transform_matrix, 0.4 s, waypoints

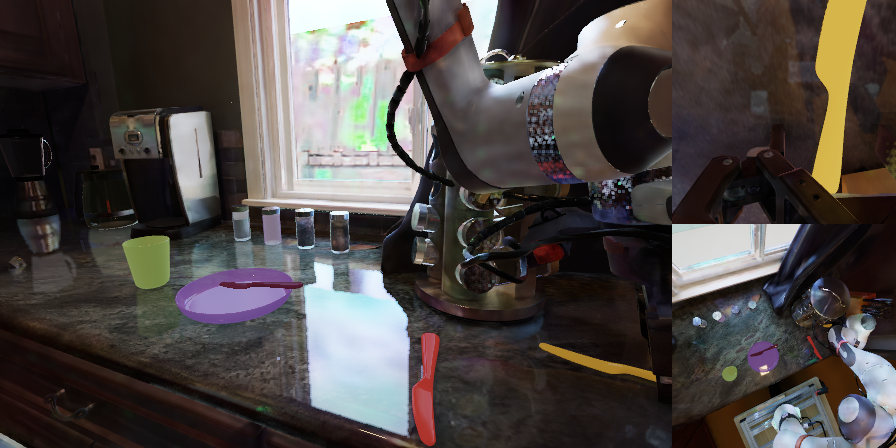R 386 -560 11, 2 -22 -98, 98 -20 7, 60. Camera -36 -393 252, 88 41 -23, 42 -91 -3
matrix: 0.208 0.978 0.023 0.386 0.956 -0.198 -0.216 -0.560 -0.206 0.067 -0.976 0.011; gripper: 0.060

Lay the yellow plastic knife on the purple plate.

matrix: 0.211 0.977 0.023 0.386 0.956 -0.201 -0.216 -0.560 -0.206 0.067 -0.976 0.011; gripper: 0.056
